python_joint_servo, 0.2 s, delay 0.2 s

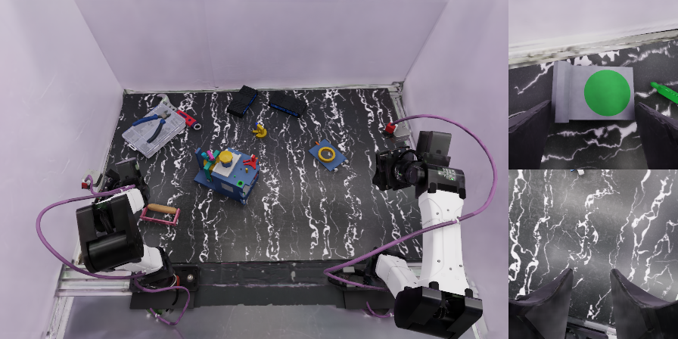R joints -14 55 59 -57 -19 -22, 228 -315 205, 62 17 -77, 26 -97 -1, 37. L joints 19 82 27 5 -50 -42, 233 503 47, 15 85 -50, 99 -17 0, 78. Camera -178 29 962, 50 1 -87, -1 -100 -1
right.servo_j([-0.238, 0.957, 1.022, -1.002, -0.327, -0.377])
right.gripper.move(0.037)
left.servo_j([0.331, 1.434, 0.473, 0.092, -0.865, -0.733])
left.gripper.move(0.078)

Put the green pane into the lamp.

right.gripper.move(0.036)
left.servo_j([0.329, 1.425, 0.476, 0.081, -0.869, -0.732])
left.gripper.move(0.036)
